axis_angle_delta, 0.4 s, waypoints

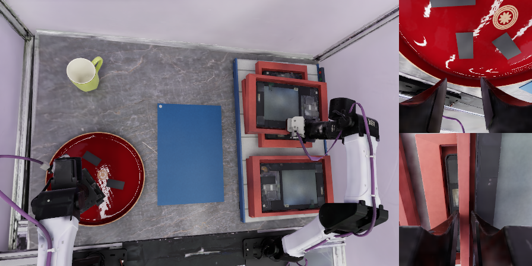R 421 -351 118, 8 49 -87, 100 -3 8, 15. L 207 313 84, 1 3 -100, 57 -82 -1, 44. Camera 307 171 900, 13 -23 -96, -1 -97 23

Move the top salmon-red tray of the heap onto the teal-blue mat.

right position: -0.7 0.0 -0.1; rotation: -0.01 0.94 -0.35 1.4; gripper: 0.0
left position: 0.0 0.0 0.0; rotation: 0.22 -0.97 -0.08 0.1
